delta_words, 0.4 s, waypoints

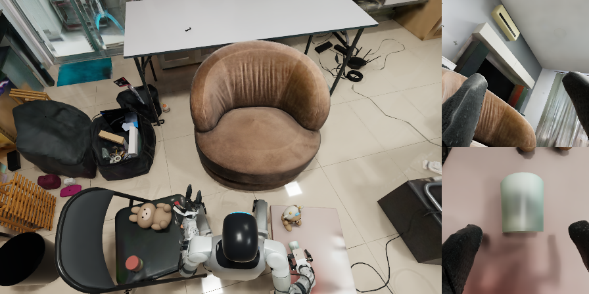R 387 1293 212, 4 72 69, 94 -26 21, 74. L -128 981 433, 19 -71 68, 66 -42 -62, 61. Camera 1637, -1 82 57, 100 1 0

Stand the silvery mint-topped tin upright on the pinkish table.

R right 1 down 36 away 33 tipaway 1 open 1 L tipaway 0 close 1
